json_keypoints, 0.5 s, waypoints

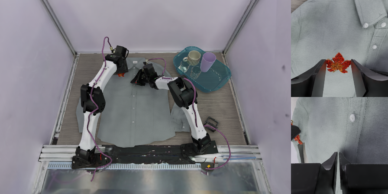R 490 37 20, 56 64 -52, 2 -64 -77, 2. L 535 110 80, 54 7 -84, 13 -99 0, 45. Camera -158 -7 980, 47 -3 -88, -10 -99 -2
{"right": {"points": [423.5, -40.0, 83.1, 490.2, 44.3, 28.6, 490.7, 30.4, 12.0]}, "left": {"points": [470.1, 101.6, 180.3, 539.6, 77.5, 80.0, 531.4, 142.1, 80.0]}}

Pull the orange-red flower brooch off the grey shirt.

{"right": {"points": [418.1, -43.7, 64.7, 482.1, 36.9, 1.8, 481.2, 20.4, -15.6]}, "left": {"points": [471.3, 101.0, 176.0, 538.5, 89.7, 75.1, 533.5, 129.6, 75.3]}}
